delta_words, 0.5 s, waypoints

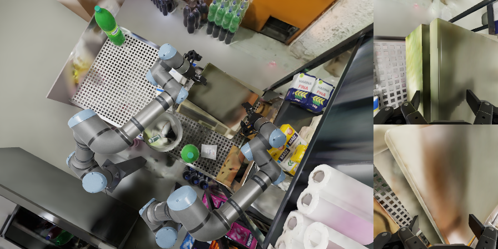R 326 1096 175, -21 81 55, -44 -58 68, 88. L 74 1098 336, 56 80 -22, 66 -59 -46, 82. Camera 1333, -1 100 8, 100 1 0

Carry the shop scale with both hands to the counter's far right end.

R left 4 down 6 away 2 tipaway 1 tipleft 1 L right 8 down 6 near 6 cw 1 tipright 1 close 1
